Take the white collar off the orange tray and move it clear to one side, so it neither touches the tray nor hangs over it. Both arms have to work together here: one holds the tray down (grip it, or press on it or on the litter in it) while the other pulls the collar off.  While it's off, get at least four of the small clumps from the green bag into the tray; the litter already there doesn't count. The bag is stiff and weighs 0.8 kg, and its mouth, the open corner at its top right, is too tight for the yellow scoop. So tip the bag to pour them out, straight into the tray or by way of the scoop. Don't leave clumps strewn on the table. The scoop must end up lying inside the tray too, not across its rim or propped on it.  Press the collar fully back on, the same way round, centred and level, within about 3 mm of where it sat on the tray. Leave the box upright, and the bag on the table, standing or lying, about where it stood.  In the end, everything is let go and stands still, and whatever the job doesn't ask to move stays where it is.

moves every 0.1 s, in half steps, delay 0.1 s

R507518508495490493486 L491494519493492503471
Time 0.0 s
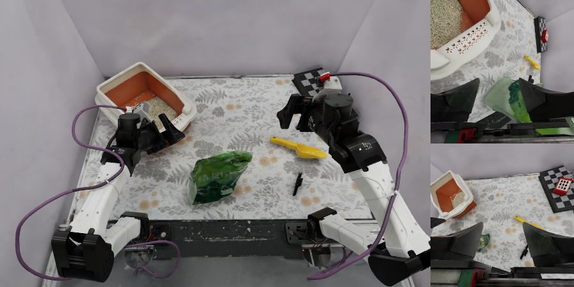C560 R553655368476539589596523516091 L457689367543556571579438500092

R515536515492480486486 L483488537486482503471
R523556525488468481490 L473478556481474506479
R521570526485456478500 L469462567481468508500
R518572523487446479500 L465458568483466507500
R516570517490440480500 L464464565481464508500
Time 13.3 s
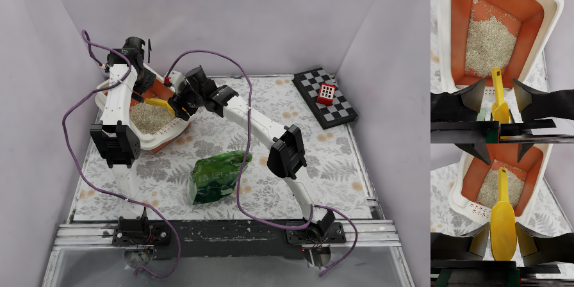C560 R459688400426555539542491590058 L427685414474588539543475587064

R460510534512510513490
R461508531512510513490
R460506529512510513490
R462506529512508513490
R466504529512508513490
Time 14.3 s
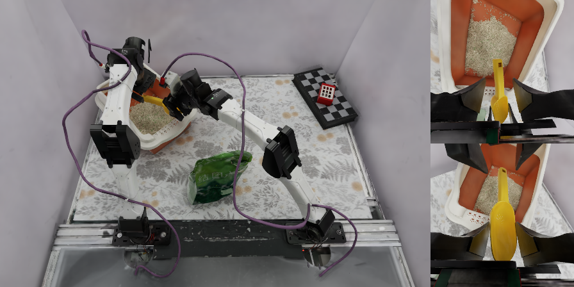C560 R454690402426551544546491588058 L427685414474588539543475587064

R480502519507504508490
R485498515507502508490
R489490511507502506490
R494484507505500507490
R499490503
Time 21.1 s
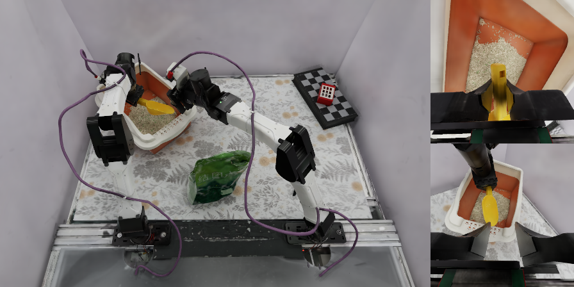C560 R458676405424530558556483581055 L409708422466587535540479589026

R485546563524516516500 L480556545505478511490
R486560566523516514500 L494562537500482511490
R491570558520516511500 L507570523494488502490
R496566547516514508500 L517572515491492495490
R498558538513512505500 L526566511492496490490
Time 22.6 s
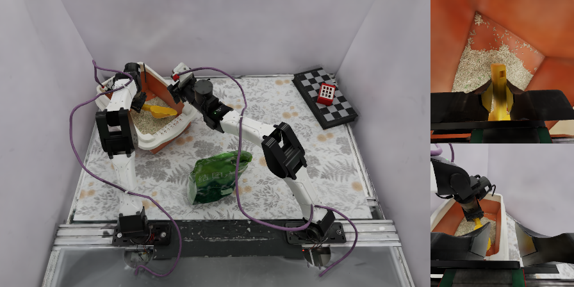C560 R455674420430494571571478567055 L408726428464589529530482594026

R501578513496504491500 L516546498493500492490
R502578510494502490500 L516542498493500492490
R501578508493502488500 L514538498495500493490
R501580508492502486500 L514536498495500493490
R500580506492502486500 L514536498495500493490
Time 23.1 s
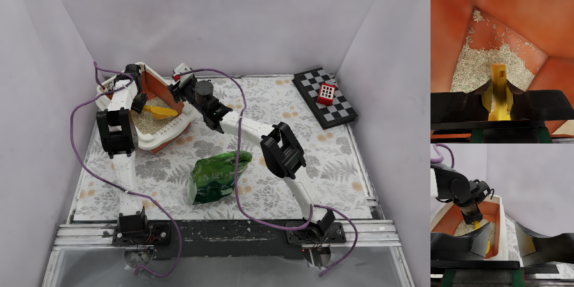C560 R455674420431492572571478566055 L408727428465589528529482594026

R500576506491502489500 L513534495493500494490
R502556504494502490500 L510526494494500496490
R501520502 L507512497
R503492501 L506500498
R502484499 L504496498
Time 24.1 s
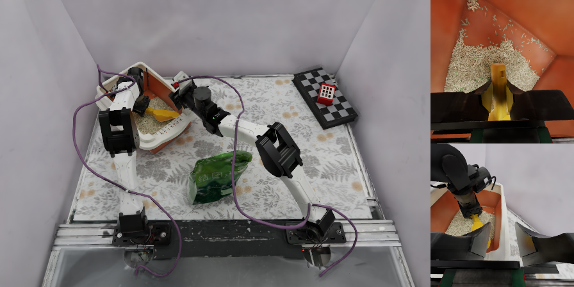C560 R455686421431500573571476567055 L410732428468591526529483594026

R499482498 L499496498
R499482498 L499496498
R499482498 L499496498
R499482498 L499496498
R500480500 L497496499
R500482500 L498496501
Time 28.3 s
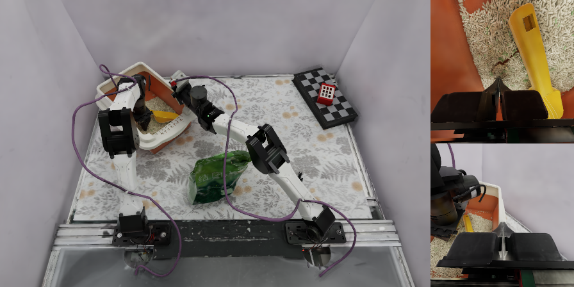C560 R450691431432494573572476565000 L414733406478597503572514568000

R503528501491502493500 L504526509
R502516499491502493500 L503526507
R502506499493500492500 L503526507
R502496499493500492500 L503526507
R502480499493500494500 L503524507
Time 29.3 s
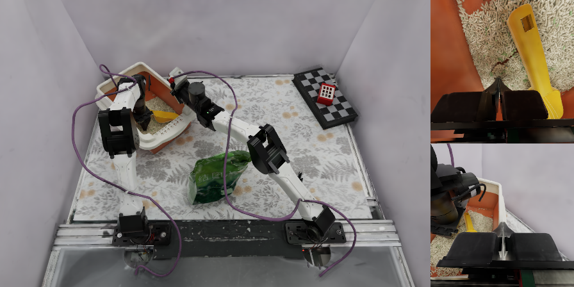C560 R450691432432501573571476567000 L414733406478597503572514567000

R504432498504502505500 L503524507
R504426498507502506500 L503526507
R504420498507500508500 L503524507
R504414498510500509500 L503526507
R504412498511500511500 L502526506
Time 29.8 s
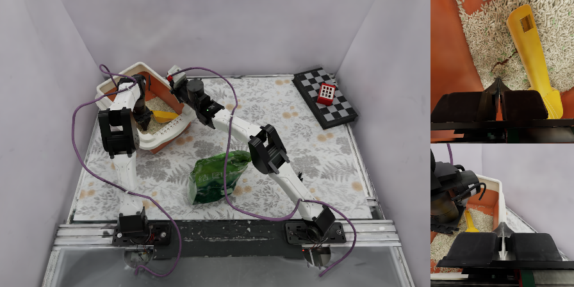C560 R450691431432506573570476567000 L414733406478597504573514567000

R502412499512500513500 L502524506
R502412499514500514500 L502524506
R502412499514500514500 L502524506
R502412499514500514500 L502524506
R502412499514500514500 L502524506
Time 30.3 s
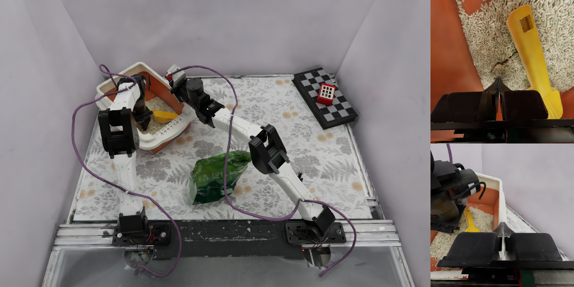C560 R450691431432508573570476568000 L414733406478597504573514567000

R503414501514500514500 L502524506
R503418501514500514500 L502524506
R502426499513500512500 L502524506
R501434497511500511500 L502524506
R500442496510500509500 L502524506
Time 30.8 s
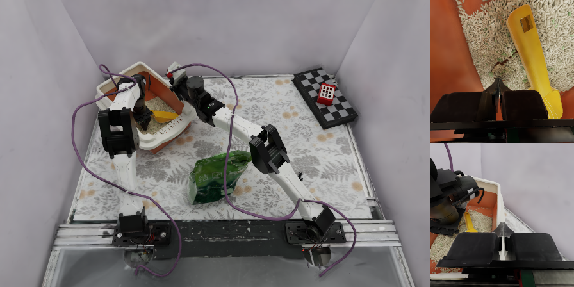C560 R450687432432504573570476567000 L414733406478597504573514567000

R500448496509500507500 L502524506
R500460496507500506500 L502524506
R498480496 L502524506
R499504498 L502524506
R497520499 L502524506
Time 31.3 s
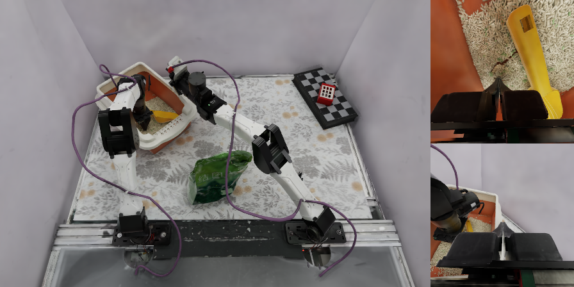C560 R451678432432497573572477566000 L414733406478597504573514567000

R497524499 L502524506
R497524499 L502524506
R497524499 L502524506
R497524499 L502524506
R497522499 L502524506
R497522499 L502524506
R497522499 L502524506
R498522501497500497540 L502524506
R500522500497500497540 L502524506
R500520500497500497540 L502524506
R498520501497500497517 L502524506
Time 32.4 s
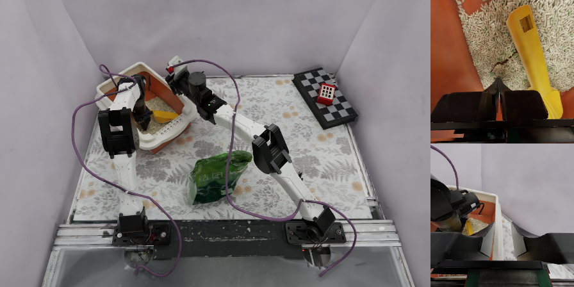C560 R451679432432498573571477566041 L414733406478598504573514567000

R498536501498500496513 L502524506
R499556503499500498506 L502524506
R499578503 L502524506
R499576503499500498500 L502524506
R497558503 L502524506
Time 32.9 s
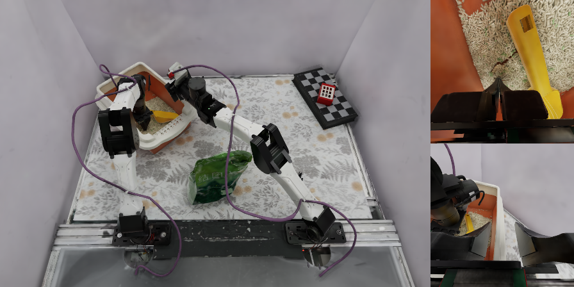C560 R451689431432503573571476567054 L414733406478598504573514567000

R495538504 L502524506
R495540504 L502524506
R495546504 L502524506
R496552506 L502524506
R496554506 L502524506
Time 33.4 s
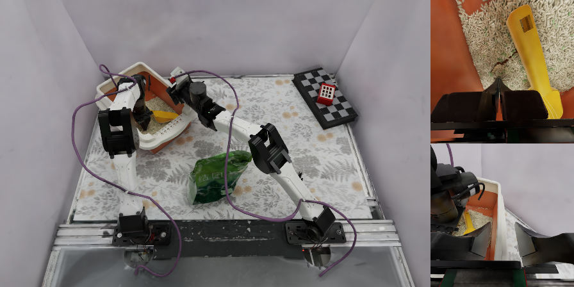C560 R451692431432501573571477566054 L414733406478598504573514567000

R498548505 L502524506
R497544503 L502524506
R497540503 L502524506
R497540503500498500500 L502524506
R497544503 L502524506
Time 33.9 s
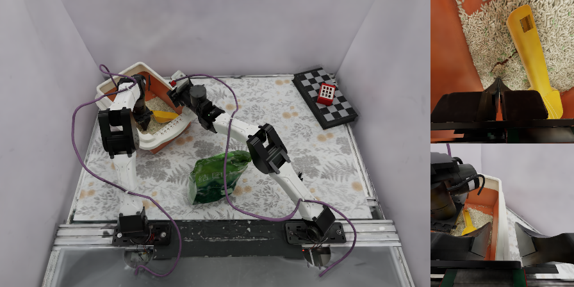C560 R451695431432500573571477566054 L414733406478598504573514567000

R497542503 L502524506
R496538502 L502524506
R496534502 L502524506
R496532502 L502524506
R496530502 L502524506
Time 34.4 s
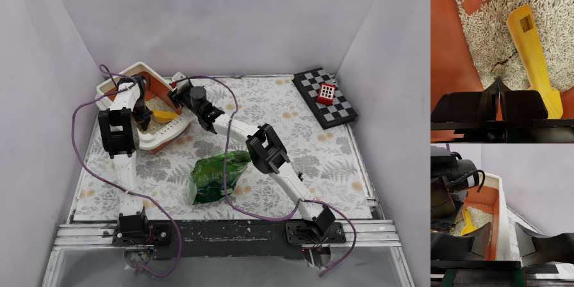C560 R451697431432501573571477566054 L414733406478598504573514567000

R497530503 L502524506
R498528501 L502524506
R498520501 L502524506
R497504499 L502524506
R499506498 L504524505
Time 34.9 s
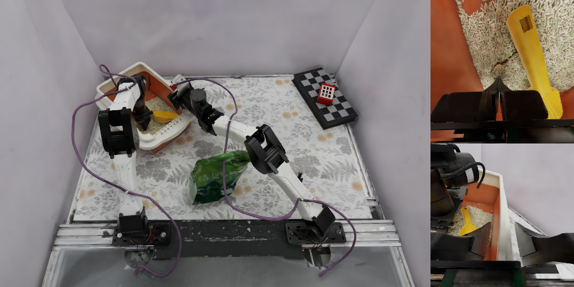C560 R451700432432500573571477566054 L414733406478598504573514567000

R499506498 L502524506
R499506498 L502524506
R500506500 L502524506
R500506500 L502524506
R500506500 L502524506
R499506498 L502524506
R499506498 L502524506
R500506500 L502524506
R500506500 L502524506
R500506500499500498460 L502524506
R500506500499500498460 L502524506
R503508501499500498460 L502524506
R503508501499502498483 L502524506
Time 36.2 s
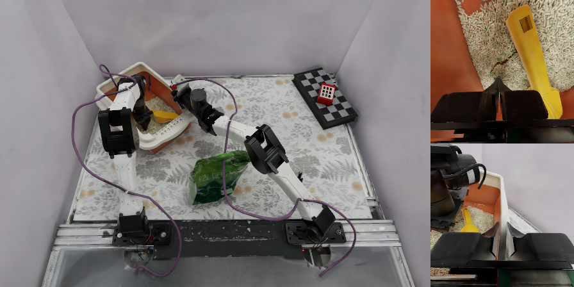C560 R450699431431500573571477567013 L415733407478598504573514567000

R503508501498502496487 L502524506
R502508499500498494489 L502524504
R502508499500498496489 L502524504
R500508500500498496489 L502524504
R500496500 L502524504
R500484500 L502524504
R500474500 L502524504
R500464500 L502524504
R500446500 L502524504
R500430500 L502524504
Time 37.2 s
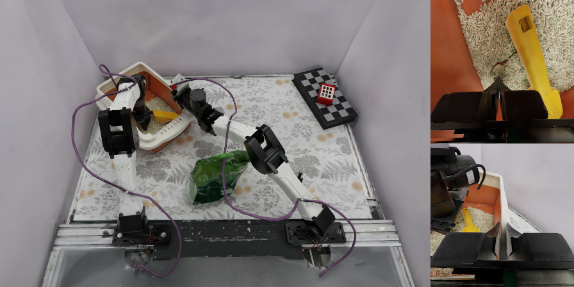C560 R450699432432500573571478566012 L415733407479598504573513567000

R502404499 L502524504
R501380497 L502524504
R501382497506498504490 L499524503
R500386496509496507490 L499524503
R500394496510496509490 L499524503
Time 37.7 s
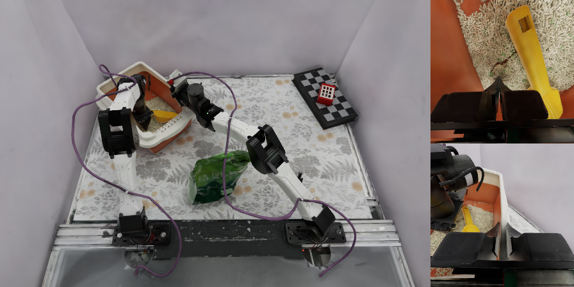C560 R450697432433507573571477567012 L415733407479598504573512567000

R500394494511496511490 L499524503
R500394494511496511490 L499524503
R500398494513496510490 L499524503
R500400494513496512490 L499524503
R500404494513496512490 L499524503
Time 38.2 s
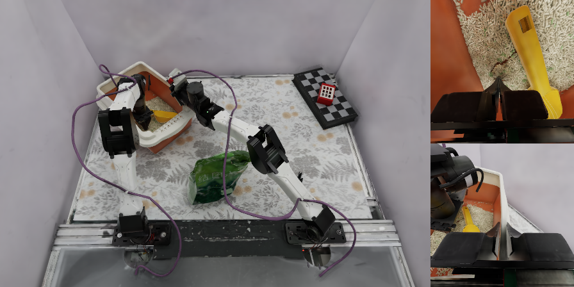C560 R451696432433509573570477567012 L415733407480598505573512567000

R497408493513496512490 L499524503
R493422494511498515490 L496524502
R496442502508504519490 L496524502
R499466507504508516490 L499524503
R501486508501508513490 L498524501
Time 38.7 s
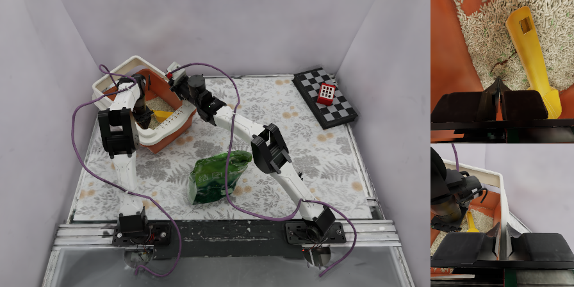C560 R450686431429505570567473569012 L415733407480598505573512567000

R504492509500508511490 L496524502
R504494509502506510490 L496524502
R504498509500506506490 L496524502
R502506506 L498524501
R502514504 L496524502
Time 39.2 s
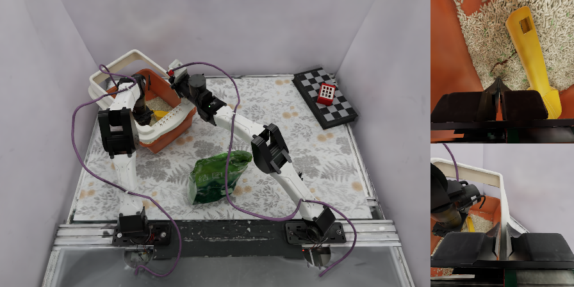C560 R451683432431500572570477567012 L415733407480598505573512567000

R501516502 L496524502
R498518501 L497524503
R498516501 L499524503
R498516501 L496524502
R498516501 L499494503
R498516501 L499464503501500502500
R498516501 L499460503
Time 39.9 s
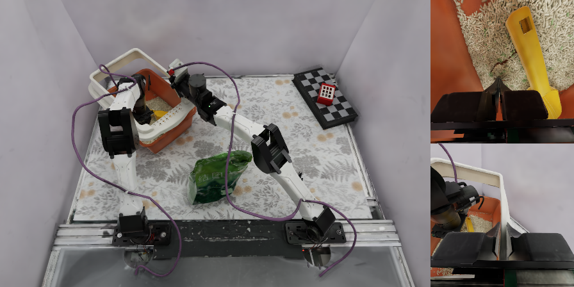C560 R451682432431500573571477567012 L415733407480598505573511567000

R498516501 L504434500503502507500
R498516501 L509410496506506510500
R498516501 L511392491508508514500
R498518501 L521372487511510515500
R500520500 L527350487516512517500
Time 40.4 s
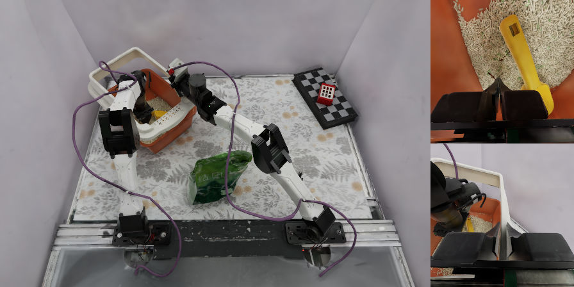C560 R451682432431499573571477567012 L417729409479597508574511566000

R500520500 L527336487520514518500
R500516500 L517358484518510517500
R499512498 L512364476517510515500
R499510498 L509370468515510515500
R499508498 L510364461515512515500
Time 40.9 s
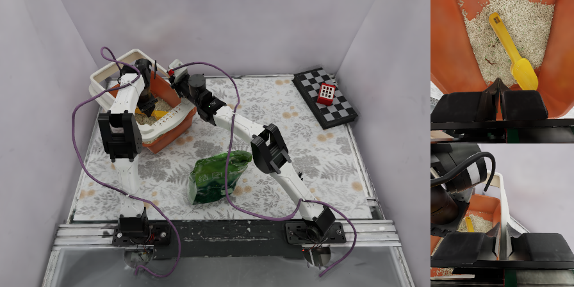C560 R451683432431500573571477567012 L423711410476595521578507562000

R500506500 L509380464512510514500
R500506500 L506376456514510514500
R500506500 L500376452514510514500
R500506500 L498368447516510513500
R500506500 L497384450513508512500
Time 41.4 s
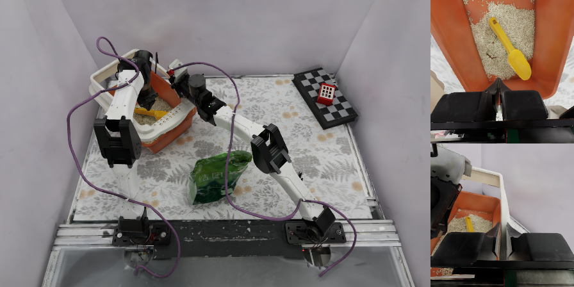C560 R451683432431500573571477567012 L426696408474591531582503557000

R500506500 L494386444513510512500
R500506500 L492390438513510512500
R500506500 L490384433513510512500
R504476498 L491370419516512513500
R509448496 L490362411519514514500
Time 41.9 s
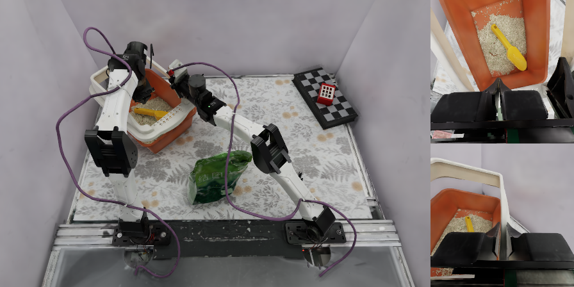C560 R451684432431501573571476567012 L426680402475587542585499553000

R528428495499500503490 L494370412521516513500
R545398494503500507490 L498380412518514512500
R565382495505500513490 L506404420515514511500
R584364498507500517490 L513426426511514511500
R570356502510500520490 L507450443504510509500
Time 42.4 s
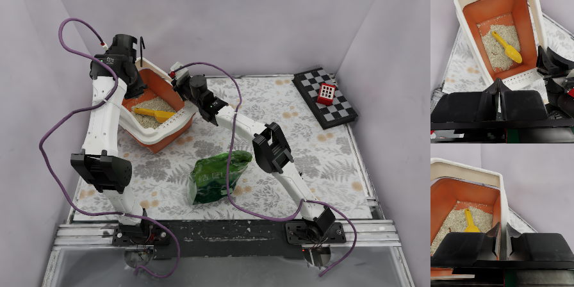C560 R457688431432511573569477568012 L428661392477579557589494544000

R546356501515500522490 L499468455501504508500
R543368495514498523490 L504468457501504508500
R558390489511496521490 L517460452506508508500
R582400490508496519490 L534452445511512511500
R599388498509498522490 L544446439513516512500
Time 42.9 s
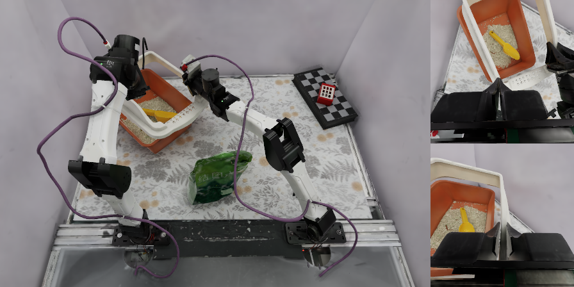C560 R467685432432511573570479568012 L433659389480578559592494539000

R580374504514500524490 L526452448513510512500
R549372499516500524490 L506460463511504511500
R544380491518498523490 L505468470511502511500
R559400485513496521490 L520466470513506512500
R562410483510496520490 L528464469513508512500
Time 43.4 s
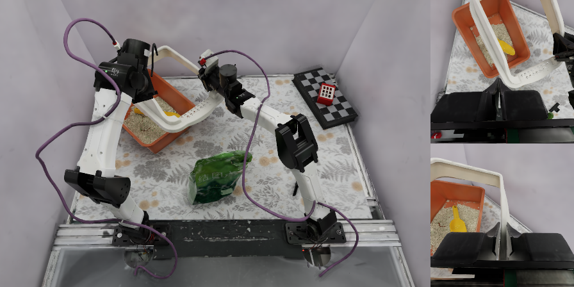C560 R479681434434509575573481566012 L440656385482575564595496531000

R579406493512498519490 L532456467517510510500
R591400501515502520490 L526454470520508511500
R589402496515500520490 L523458471519506509500
R589406491515500520490 L525460472519506509500
R587410490515500520490 L525460477519506509500
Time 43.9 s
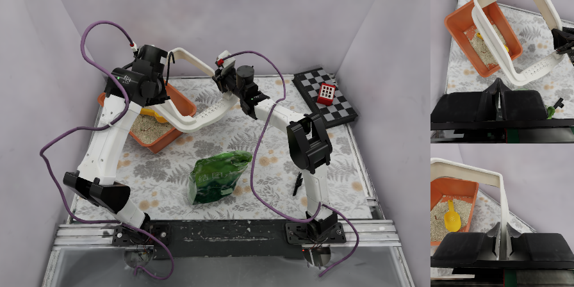C560 R496682436436509577575484564012 L450653381487570570598498521000

R588416488515498520490 L525462477519506509500
R562414488514498518490 L513464479516502508500
R562418488514498518490 L511466480518500506500
R566424486513498516490 L513464479518502508500
R579432483513498516490 L523464478520504507500
